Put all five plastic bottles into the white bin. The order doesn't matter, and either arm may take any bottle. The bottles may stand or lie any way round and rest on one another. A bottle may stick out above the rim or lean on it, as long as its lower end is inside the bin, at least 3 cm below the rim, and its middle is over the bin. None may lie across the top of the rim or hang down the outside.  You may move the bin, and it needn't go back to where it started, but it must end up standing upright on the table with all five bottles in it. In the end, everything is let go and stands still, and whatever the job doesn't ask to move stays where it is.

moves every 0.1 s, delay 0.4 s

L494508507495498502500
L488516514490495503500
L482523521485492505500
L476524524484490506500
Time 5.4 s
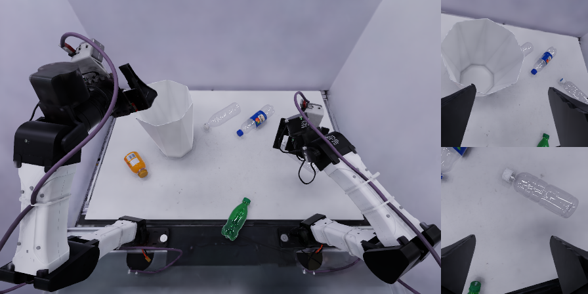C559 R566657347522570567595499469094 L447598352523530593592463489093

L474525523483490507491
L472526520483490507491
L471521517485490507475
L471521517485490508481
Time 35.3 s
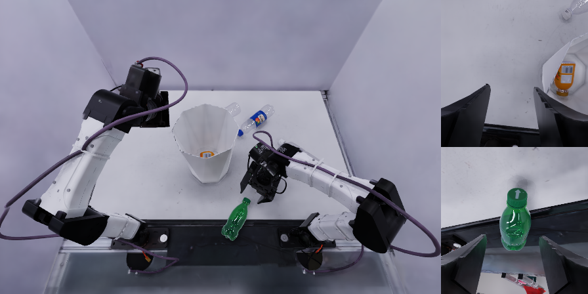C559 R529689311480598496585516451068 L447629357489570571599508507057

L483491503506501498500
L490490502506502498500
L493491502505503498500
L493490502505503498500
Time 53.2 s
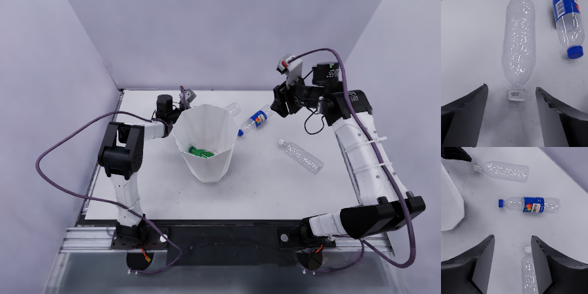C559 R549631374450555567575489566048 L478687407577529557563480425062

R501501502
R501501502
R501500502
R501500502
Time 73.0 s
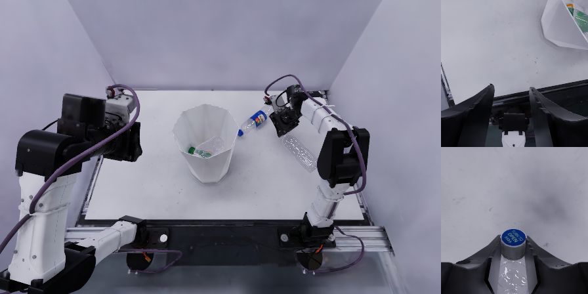C559 R568690383482595527580498560029 L438626328513575565598501480047

R500494502
R500495502
R500496502
R500497502
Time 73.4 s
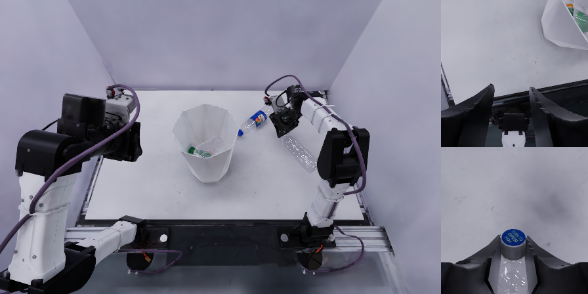C559 R568690382482595526580499560029 L438626328513575565598501480047

R500498502
R500499502
hold
hold
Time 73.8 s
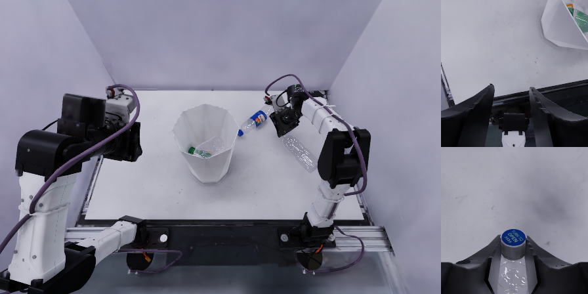C559 R568689382482595526580499560029 L438626328513575565598501480047

hold
hold
R489484498504498500490
R479468495507495501490
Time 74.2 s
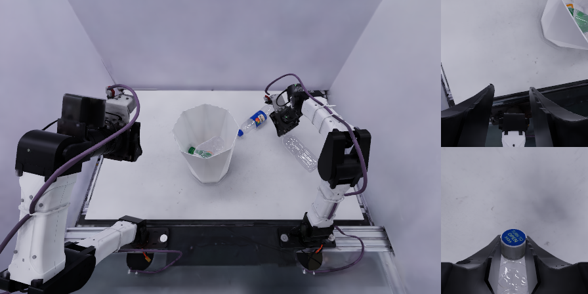C559 R568689383482595527580498560029 L438626328513575565598501480047

R467449492511493503490
R463437490514492504490
R462434489514493505490
R462439487513494505490
R462445485511494505490
R462448485511494505490
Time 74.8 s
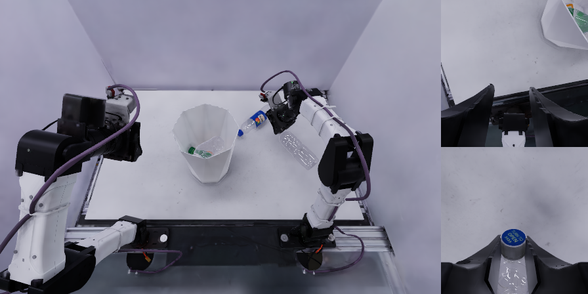C559 R561679382479592533576494565029 L438626328513575565598501480047

R463448485511494505490
R464446486512494506490
R465444486513495506490
R466444486514495505490
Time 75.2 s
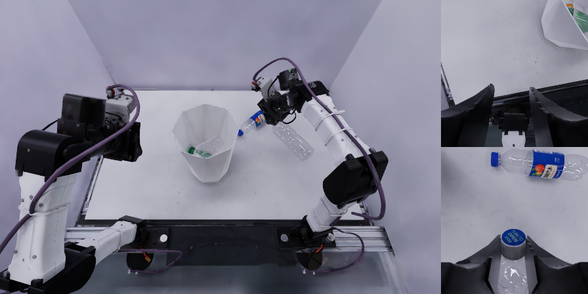C559 R548658379470583546569486571029 L438626328513575565598501480047

R466444486514495505490
R467445487515496505490
R468446487515496506490
R468446488515496506490
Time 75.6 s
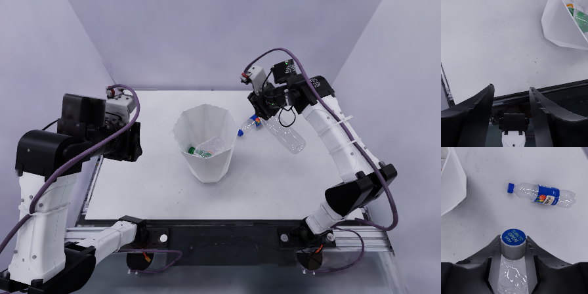C559 R534639374458573554562480576029 L438626328513575565598501480047

R465446488516496507490
R462446490516496508490
R457457494515496507490
R453465499513497507490
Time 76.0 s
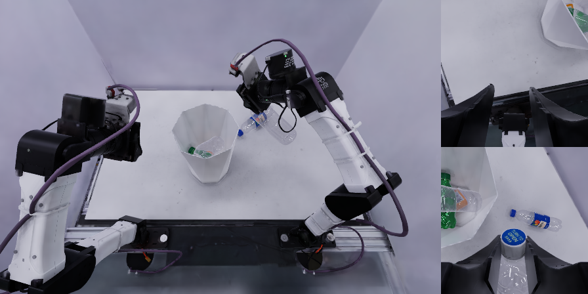C559 R522620367447560560555471578029 L438626328513575565598501480047

R452476504511498506490
R452480507510499507490
R453484509509499507490
R452484509508499508490
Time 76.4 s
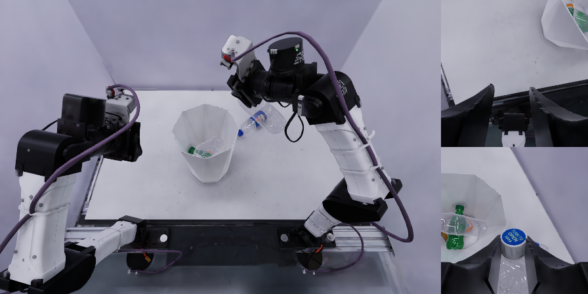C559 R510598358435542564551461577029 L438626328513575565598501480047

R450492511505499508490
R448502513502499507490
R451518517498500504490
R454527519495501503490
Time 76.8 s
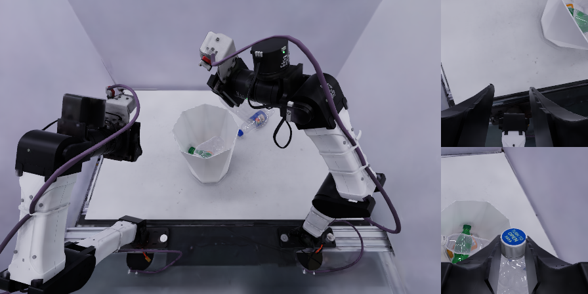C559 R497591354428532562547458577029 L438626328513575565598501480047

R460533521492501502490
R463537522491501501490
R466543523489501499490
R468549524489500497490
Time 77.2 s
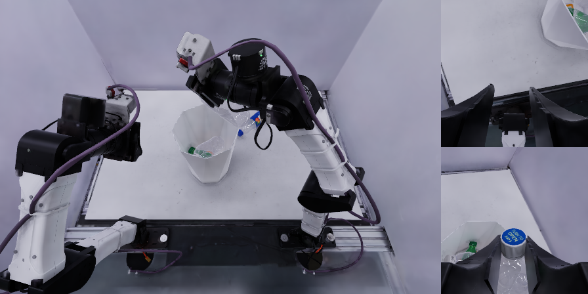C559 R485591353424529558545458579029 L438626328513575565598501480047

R472552524488500496490
R477551522488500496490
R481553524488501495490
R483558525487501493490
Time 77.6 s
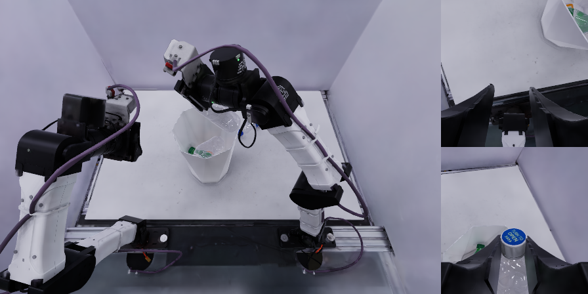C559 R478599355424534555544463582029 L438626328513575565598501480047

R483562526486501492490
R485566524486501491490
R489553520489501493490
R492546517490501494490
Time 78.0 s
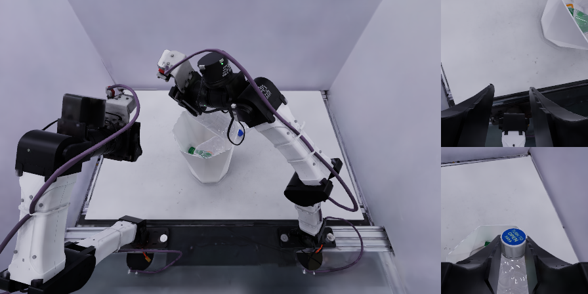C559 R474608357424541550540469586029 L438626328513575565598501480047

R492542516491501495490
R491546517491501494490
R492544517491502494490
R493543516492502494490
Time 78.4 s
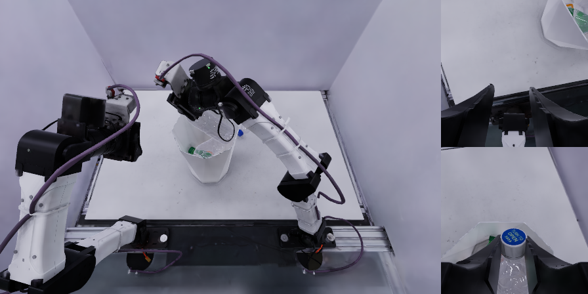C559 R472620361427551545537474589029 L438626328513575565598501480047

R494540515492502494490
R494536515493502495490
R494535515494502496490
R494533515494503496490
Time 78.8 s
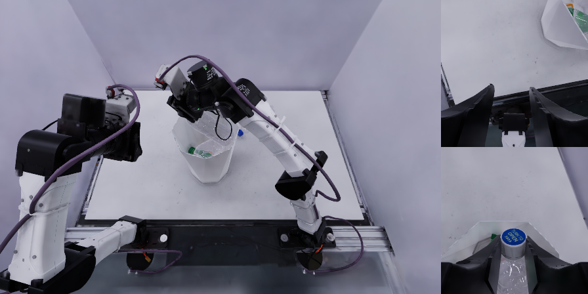C559 R471625361428555542536477591029 L438626328513575565598501480047

R495530514495503497490
R494531514495502497490
R495530514495502497490
R495529515495503497490
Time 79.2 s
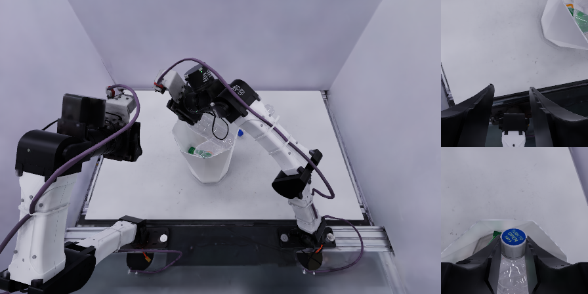C559 R471630362430559540534479592029 L438626328513575565598501480047

R495528515496503497490
R495528515496503497490
R495526514496503497490
R495526515496503498490
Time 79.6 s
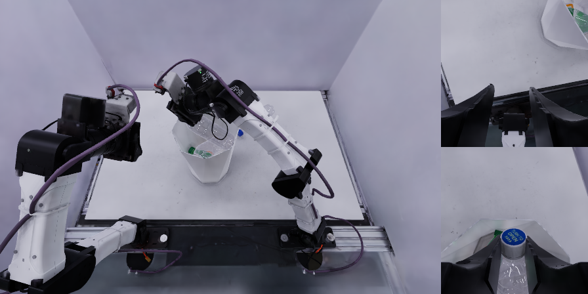C559 R470631362430560539534480592029 L438626328513575565598501480047

R495523513497503498490
R497515509
R498503505
R499497503
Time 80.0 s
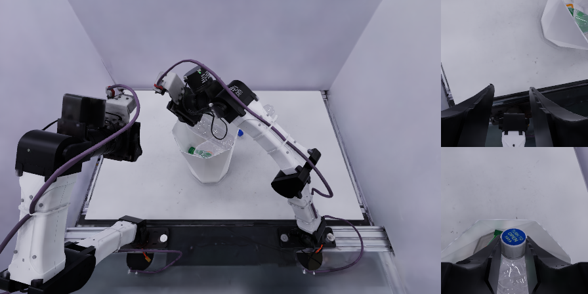C559 R470633363431561538534481592029 L438626328513575565598501480047

R500494502
R500494501
R501496500
R501496499
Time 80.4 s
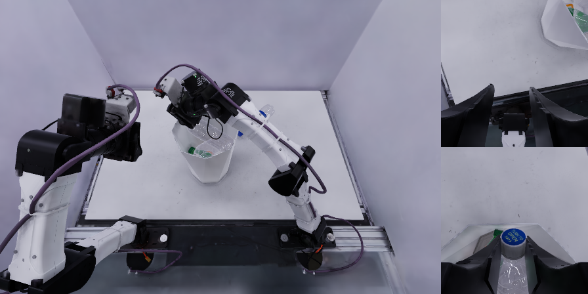C559 R469640365433564537535483592029 L438626328513575565598501480047

R501497499
R501496498
R501497498
R501497499
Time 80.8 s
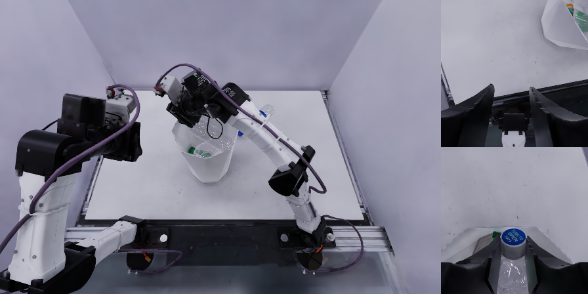C559 R469639366433563538536483592029 L438626328513575565598501480047

R501497499
R501497499
R501497499
R501497499
R501497499
R501497499
R501497498
R501497498
R501496498500499500520
R501496499500499500520
R501495499500499500519
R500496499
R508498498496505501500
R516501498492511501500
R526502503488517503500
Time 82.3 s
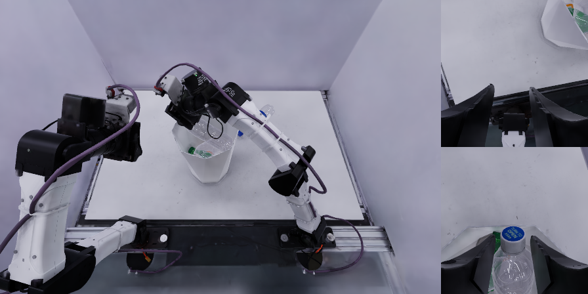C559 R469638365432563539536482592047 L438626328513575565598501480047

R533492509488522507500
R538487518488526509500
R538488525489527510500
R535493529489527510500
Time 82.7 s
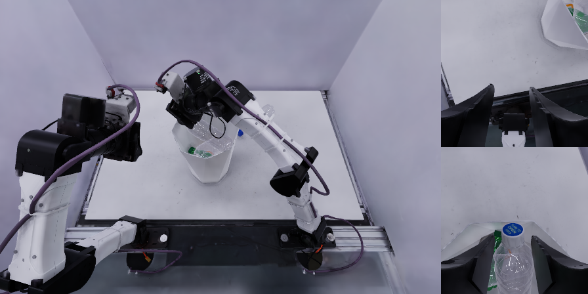C559 R471636364433563540540485591048 L438626328513575565598501480047

R534501530488526510500
R533506531487526510500
R533507531488526510500
R532506531489527511500
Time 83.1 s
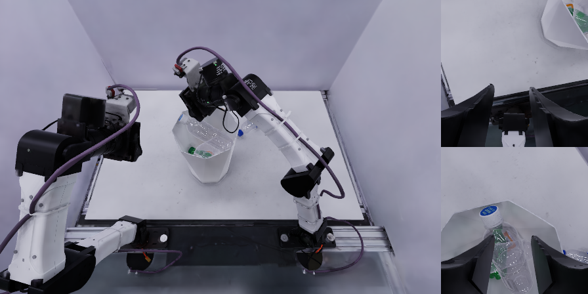C559 R482630368438561549560497580048 L438626328513575565598501480047

R532507530490527511500
R531510529490527511505
R530512530490526511505
R529518528490526510506
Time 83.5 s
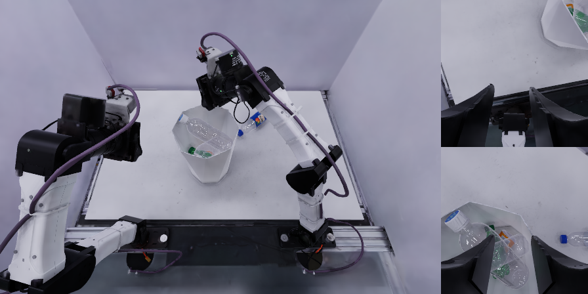C559 R493631377446562557578511562048 L438626328513575565598501480047

R528523527489526509500
R527530524488526508505
R525532522488527508500
R524538520488527507506
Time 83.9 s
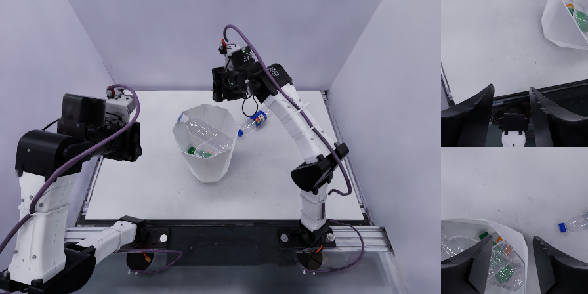C559 R503634384456564563589523539052 L438626328513575565598501480047

R523542517488527507500
R521544515489526506505
R521543513489526506500
R519541511491526506500
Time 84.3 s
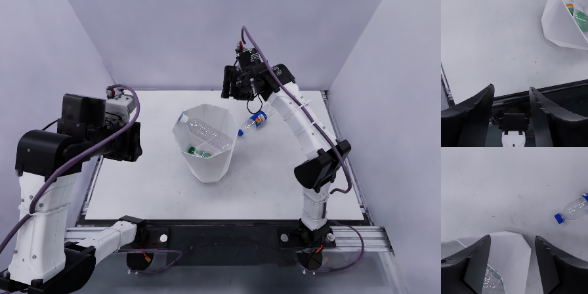C559 R511641389467569564594532513058 L438626328513575565598501480047

R518541509492526505500
R517546507491526504500
R517545506492526504500
R517546506492526504500
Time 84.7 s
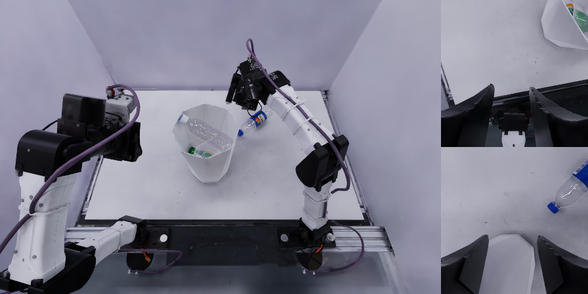C559 R517656392480577560592536484063 L438626328513575565598501480047

R518551504492526503500
R514539504494519501500
R513539504494518501500
R512538504494516500500
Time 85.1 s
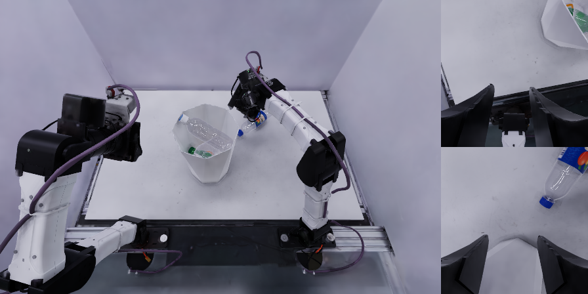C559 R520666392489582557586537464063 L438626328513575565598501480047

R513544502493516500500
R513541501493513498500
R512541501493512498500
R511539502493510497500
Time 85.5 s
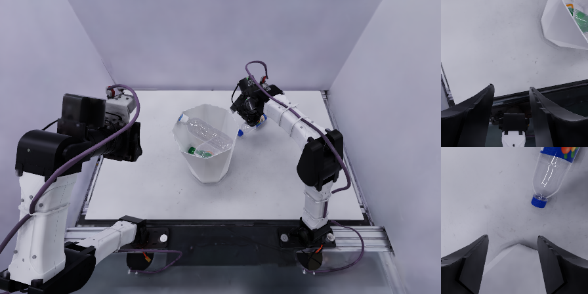C559 R522674392495584554577538448063 L438626328513575565598501480047

R511541501493510497500
R512542500492509496500
R512542499492508496500
R512540499493508496500
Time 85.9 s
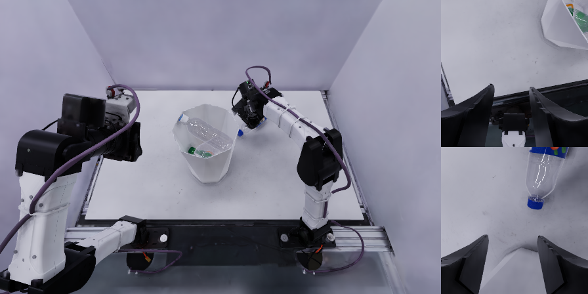C559 R523677392498585553570539440063 L438626328513575565598501480047

R512540498493508496500
R512539498493507496500
R511535498493506496500
R510532499494505496500
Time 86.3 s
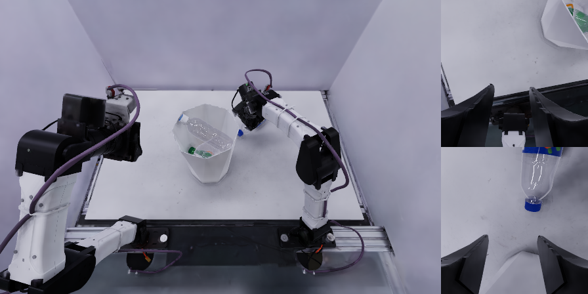C559 R524681392500586551565538435063 L438626328513575565598501480047

R510531498494504495500
R510531498494503495500
R510531498494503495500
R509528497494502495500
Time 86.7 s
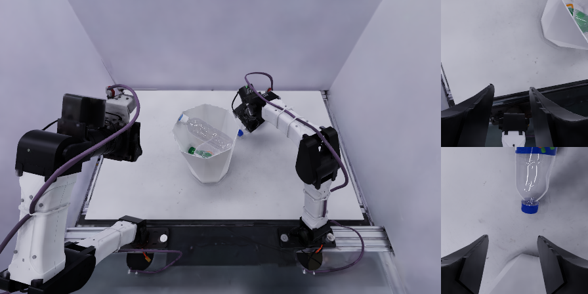C559 R524683392501587550563538432063 L438626328513575565598501480047

R506517498496502497500
R503504499
R501497500
R500496499
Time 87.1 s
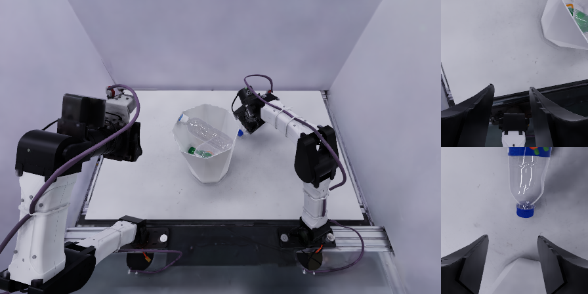C559 R525688392504588547562535430063 L438626328513575565598501480047

R500496499
R500496499
R500496499
R500496499
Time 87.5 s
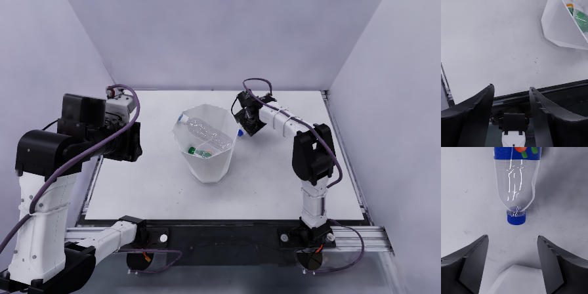C559 R527692391507589545562531428063 L438626328513575565598501480047

R500496499
R500496499
R500496499
R500496499
R500496500
R499496500
R499496501
R499496501
R499496501
R499496501
R499496501
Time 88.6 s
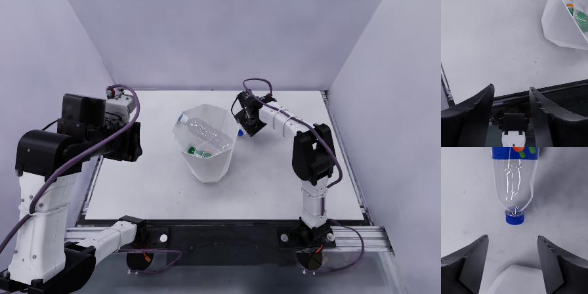C559 R527692391507589544562531428063 L438626328513575565598501480047

R497509503504500501500
R495522506508501501500
R493533508509502501500
R492535511509502500500
R490528515510502501500
R489523513508501501500
R489526509505500500500
R490528507
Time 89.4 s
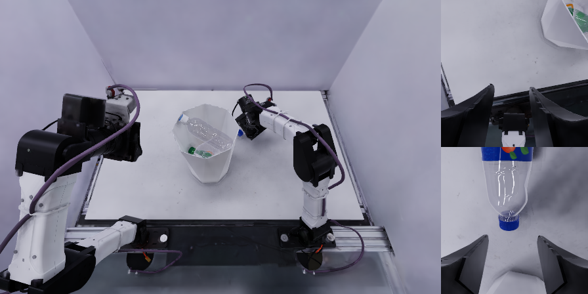C559 R528698391508588547561534428063 L438626328513575565598501480047

R492531505
R493536502
R494538500
R494535498498500498500
